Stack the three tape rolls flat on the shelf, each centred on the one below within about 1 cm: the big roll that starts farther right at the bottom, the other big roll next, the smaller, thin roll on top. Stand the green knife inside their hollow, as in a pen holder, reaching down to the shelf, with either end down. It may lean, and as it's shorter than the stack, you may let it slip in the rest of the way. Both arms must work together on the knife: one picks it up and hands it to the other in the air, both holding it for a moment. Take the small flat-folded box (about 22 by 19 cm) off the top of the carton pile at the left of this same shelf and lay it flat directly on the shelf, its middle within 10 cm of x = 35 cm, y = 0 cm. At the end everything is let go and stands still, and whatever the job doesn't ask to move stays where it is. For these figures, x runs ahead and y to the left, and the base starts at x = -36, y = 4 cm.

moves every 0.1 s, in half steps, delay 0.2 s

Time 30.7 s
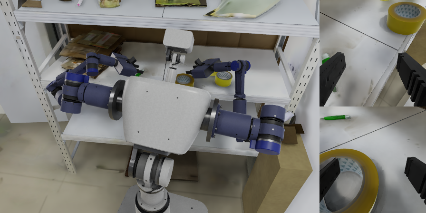C543 R541720563435548558567499575060e603755472 L473712554573555540546503411047e358731538

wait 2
R491508505
R484516509
R484516509
R486518509
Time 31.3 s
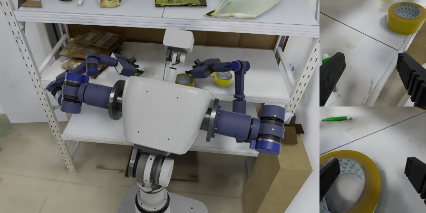C543 R540721563434548558566500575060e602756472 L473712554573555540546503411047e358731538

R486522509
R489518506
R493520504
R497526503
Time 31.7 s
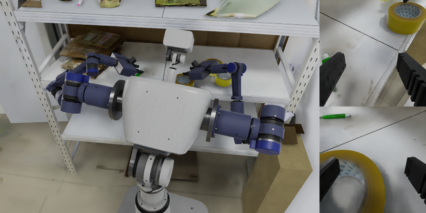C543 R537725565434548558566500575060e600757470 L473712554573555540546503411047e358731538

R498520501
R500520500
R500526500
R500518500
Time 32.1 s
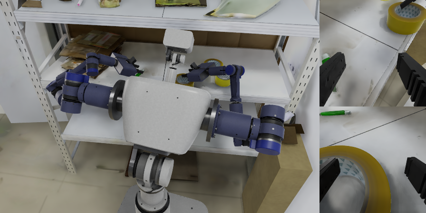C543 R536728566434547558566500575060e600759468 L473712554573555540546503411047e358731538

R500506500499500498460
R500502500500500500460
R500502500500500500460
R500502500500500500469
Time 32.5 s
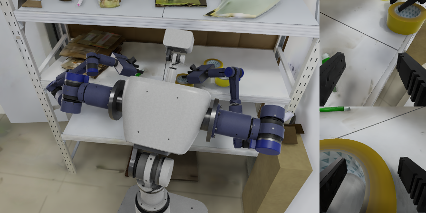C543 R536731566434547558566500575030e600760467 L473712554573555540546503411047e358731538

R500500500500500500475
R500500500500500500475
R500502500500500500475
R500468500
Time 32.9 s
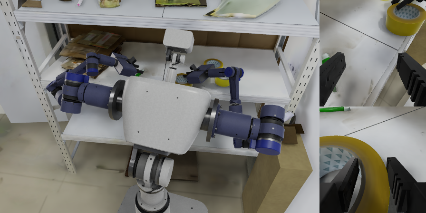C543 R536730566434547558566500575025e600759468 L473712554573555540546503411047e358731538

R500432500
R500416500
R498416501
R499450503
R498484501
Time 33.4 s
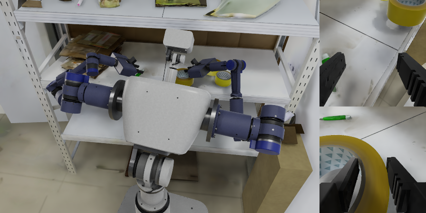C543 R537720566435549558566500575025e600754474 L473712554573555540546503411047e358731538

hold
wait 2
R559502552496520501490e515492508
R696502655495560504490e552474523
R813490705499588504490e578460533
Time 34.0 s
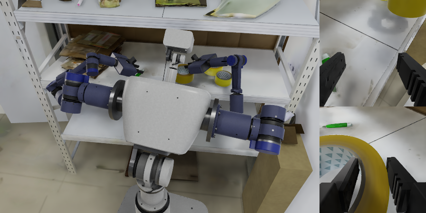C543 R538715568436549559568500573024e601750478 L473712554573555540546503411047e358731538

R706490616501554502490e550474519
R627490556500532500490e530482514
R569494530500518500490e515490508
R525494513502506499490
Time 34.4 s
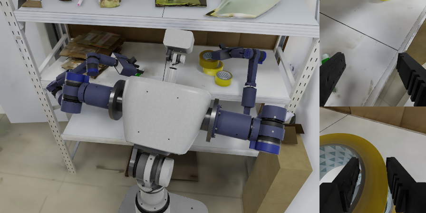C543 R585714597468548581593503536024e611745482 L473712554573555540546503411047e358731538

hold
hold
hold
R503510495490500503490
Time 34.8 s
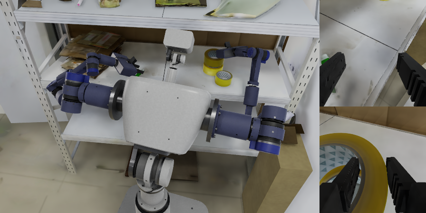C543 R590714599471549582595502532024e613744483 L473712554573555540546503411047e358731538

R505518490483500506490
R504516492487500504490
R503516495490500503490
R501514496
R500512500
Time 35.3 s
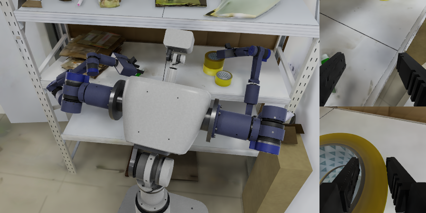C543 R591717597470555578595508531024e613743484 L473712554573555540546503411047e358731538

R500508500500500500520
R500504500500500500520
R500502500500500500515
hold
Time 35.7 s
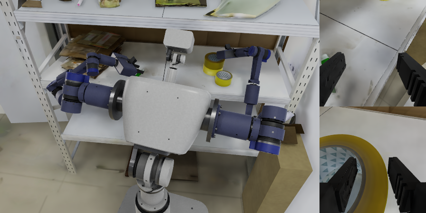C543 R591718597469556577595509531042e613742484 L473712554573555540546503411047e358731538

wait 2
R499470504
R500440506
R504430524
R507434540
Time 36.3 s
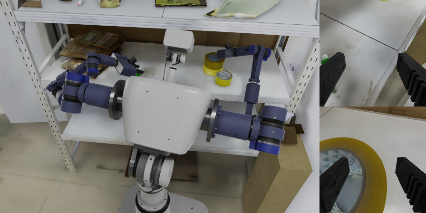C543 R591715597469556577595509531042e613740486 L473712554573555540546503411047e358731538

R502462527
R500488506
hold
hold
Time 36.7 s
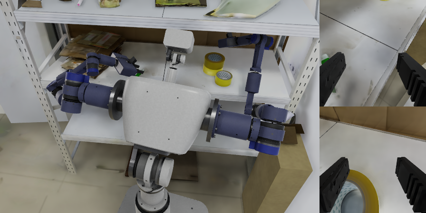C543 R591703603469555578595509531042e613732492 L473712554573555540546503411047e358731538

R500508487503496501500e496514493
R503522451506486504500e484548471
R514540407513478506500e470582447
R527554377518476505500e461604424
R538562364519478500500e460600414
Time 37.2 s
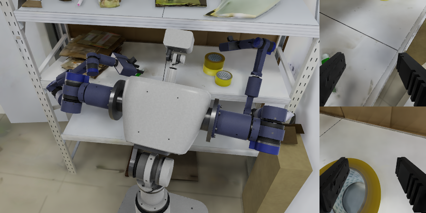C543 R592707596463552577592509539042e611738488 L473712554573555540546503411047e358731538

R536558377517486494500e463582419
R524542419511494494500e476552445
R508518468e490520476
R502504493
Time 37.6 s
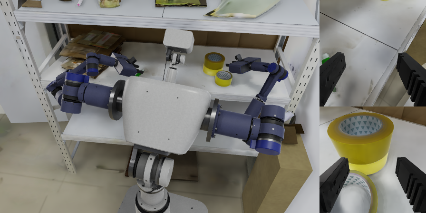C543 R599719568453543577585500552042e604756473 L473712554573555540546503411047e358731538

hold
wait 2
R494508508
R493516517
R491518518
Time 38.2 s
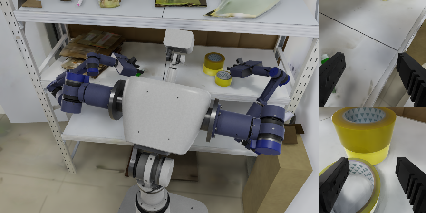C543 R599719568453542577585500552042e603758470 L473712554573555540546503411047e358731538

R492520515
R492522515
R494520513
R494522508
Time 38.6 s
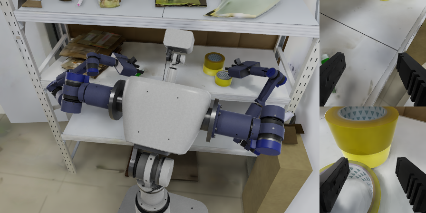C543 R597722571453542578585499552042e601759469 L473712554573555540546503411047e358731538

R497528505
R499520503
R499520503
R501526502
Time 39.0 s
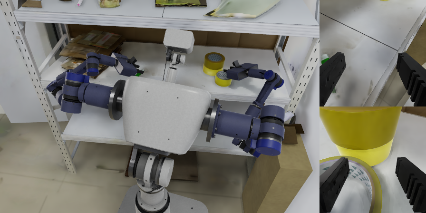C543 R597727573453542578585499552042e599761467 L473712554573555540546503411047e358731538

R500520500
R499508498500500500460
R500500500500500500460
R500500500500500500470
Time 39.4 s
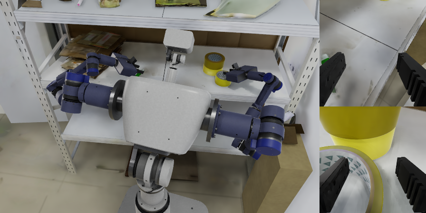C543 R597731573453542578585499552036e599762465 L473712554573555540546503411047e358731538

R500500500500500500486
R500502500500500500488
R500500500500500500488
R500500500500500500488
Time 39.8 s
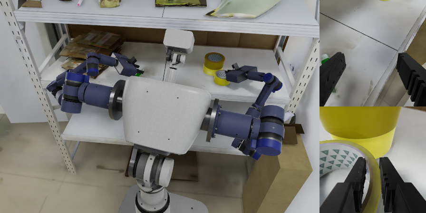C543 R597731573453542578585499552012e599762466 L473712554573555540546503411047e358731538

R500462500
R500424500
R501404502
R501406502
R500406500
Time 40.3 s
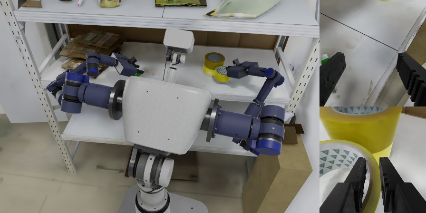C543 R596722573453543577585500552012e601757471 L473712554573555540546503411047e358731538

R500406500
R501446502
R501484502
hold
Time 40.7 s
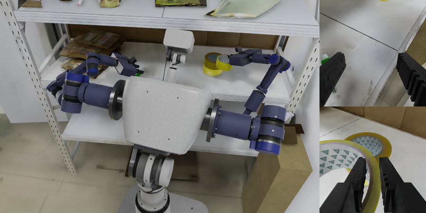C543 R596703573453542577585499552012e604748482 L473712554573555540546503411047e358731538

hold
hold
R496498512500498500490e502494506
R483492545501492502490e506478519
R469488584501486502490e508460531
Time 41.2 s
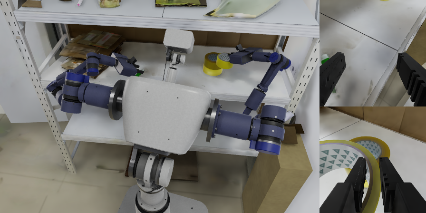C543 R596702574453542577585499552012e605746484 L473712554573555540546503411047e358731538

R456490605501484502490e509448539
R452494604500486500490e509446539
R457500586497488499490e506452532
R471502554497492499490e504468520
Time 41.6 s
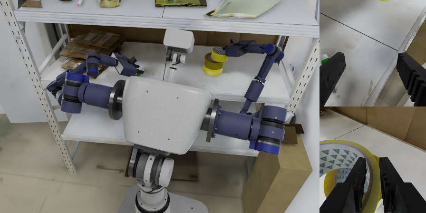C543 R590701591445541573580501560012e606739489 L473712554573555540546503411047e358731538

R490500520e502488508
R497500503
hold
hold
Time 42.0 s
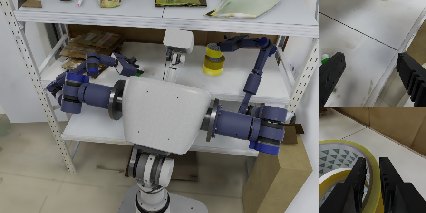C543 R585702601442543569577501564012e607733493 L473712554573555540546503411047e358731538

hold
R506510498
R509520495
R509526495
R508524498
R504520499
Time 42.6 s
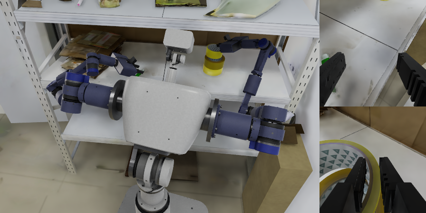C543 R585705600441542569576501565012e607734492 L473712554573555540546503411047e358731538

R502518499
R500510500500502500521
R500504500500502500521
R500502500500500500514
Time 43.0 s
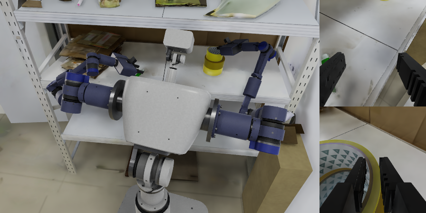C543 R585707600441542569577501564015e607736491 L473712554573555540546503411047e358731538

hold
hold
hold
R496462506500500500512
R491424511500500500512
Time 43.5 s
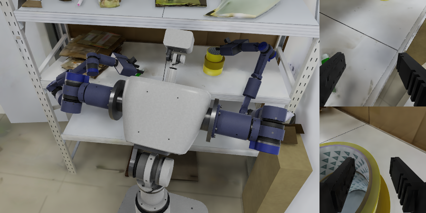C543 R585707600442542569577501564031e607735491 L473712554573555540546503411047e358731538

R478414530502500499505
R464420545
R476454529
R492484509
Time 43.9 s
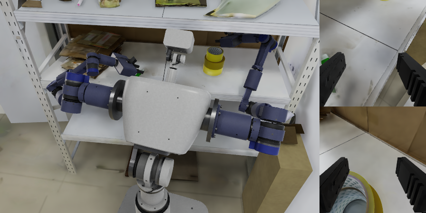C543 R584694604442542570577501563043e607727496 L473712554573555540546503411047e358731538

R500502500
hold
hold
hold
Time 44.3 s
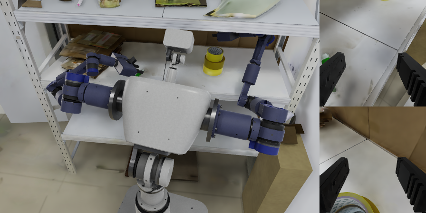C543 R580690607442541570577500564043e605722499 L473712554573555540546503411047e358731538

hold
L501504504499498503500e500492506
L505516515494492506500e500474519
L508528531488482508500e500452532
L503538547487472511500e500434540
L494540565487464513500e502420544
L483540577490460514500e501412542
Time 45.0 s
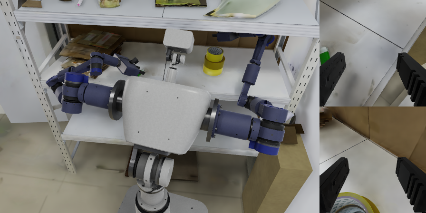C543 R580690607442541570577500564043e605722499 L474717558567561542554499416047e358724542

L472534583493456511500e498412534
L465524579494458508500e497422524
L466516564498466507500e497438518
L478508541501478504500e499462509
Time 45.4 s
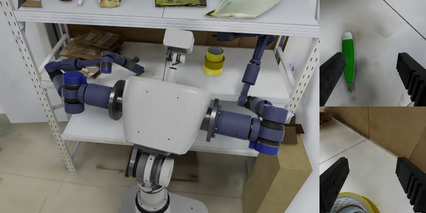C543 R580690607442541570577501564043e605722499 L470726573546570554577498436047e358708550

L491500518500492500500e499486503
L499498503
hold
hold
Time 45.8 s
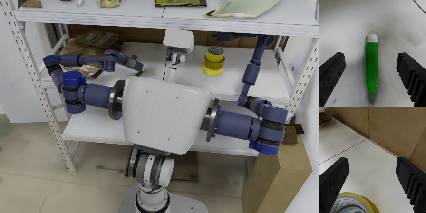C543 R580690607441541570577501564043e605722499 L466728580537572559585499447047e357701552

hold
L501514502
L501526502
L498526501501502502500
L498526501
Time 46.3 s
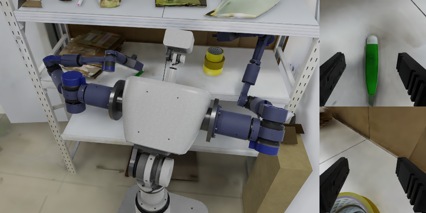C543 R580690607442541570577501564043e605722499 L466729581538571559585499447047e357701551

L501528502
L501526502
L500524500
L500524500e494524489
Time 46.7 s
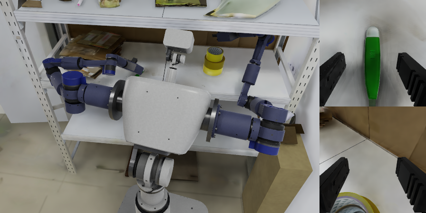C543 R580690607442541570577501564043e605722499 L466734581538571559584500447047e356704550

L500520500e496522489
L499518498
L500510500500502500460
L500504500500502500460
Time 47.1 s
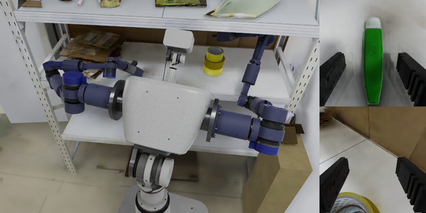C543 R580690607442541570577501564043e605722499 L466739581537571559585500447047e355707548

L500500500500500500466
L500500500500500500482
L500500500500500500482
L500500500500500500482
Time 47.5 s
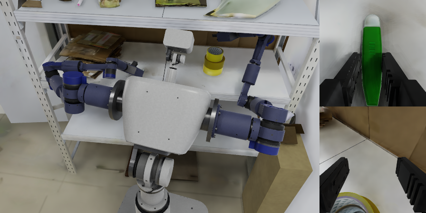C543 R580690607442541570577501564043e605722499 L467739581538571559584500446019e355707548

L500478500
L500456500
L500446500
L500444500
L501466502
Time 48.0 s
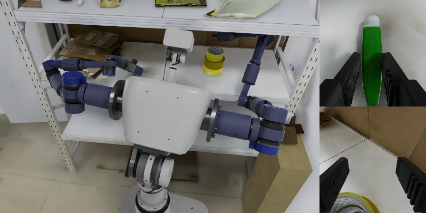C543 R580690607441541570577501564043e605722499 L466733581538572558584499446019e356705549

L502490499
hold
hold
hold
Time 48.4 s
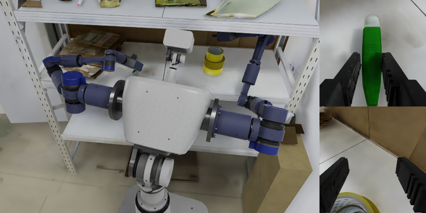C543 R580690607441541570577501564043e605722499 L466728581538571559584500446019e358702552

L513490506506502498490e508496506
L549462520520508496490e531484524
L593426529536518495490e560466543
L629392528551526496490e585446554
L647372513560532497490e599430554
L652366489562534497490e601420545
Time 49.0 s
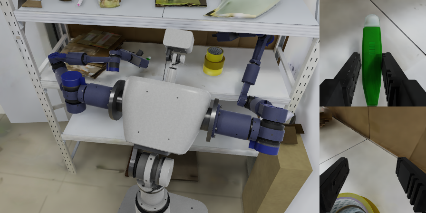C543 R580690607441541570577501564043e605722499 L480717585545558567579508440019e366697556

L638380470558532498490e593420533
L610404462549526501490e576432522
L567442472532516500490e550456511
L527478487513506500490e520482504
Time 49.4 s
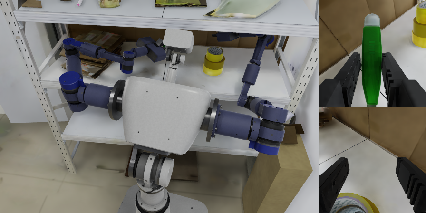C543 R580690607441541570577501564043e605722499 L509692583562527573565535432019e384683565

L506496498
hold
hold
hold
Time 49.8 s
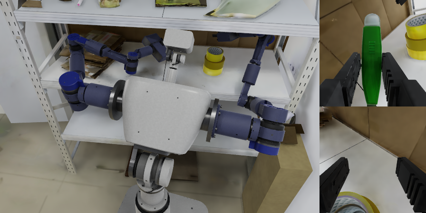C543 R580690607442541570577501564043e605723499 L515687580566520572561542433019e390678566

R482502495498498507500e493504498
R437506481490490526500e473518494
R386506461481482550500e449534485
R355498442474478568500e429546477
R349484425468474576500e417550470
R366470420466470576500e415546467
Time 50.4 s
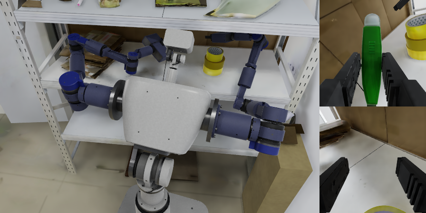C543 R565691601427531561568527568043e599727497 L515687580566520572561542433019e390678566

R395464423468470569500e424536466
R429464437472476556500e438528470
R462476462482486535500e460516481
R487490485494494513500e485506492
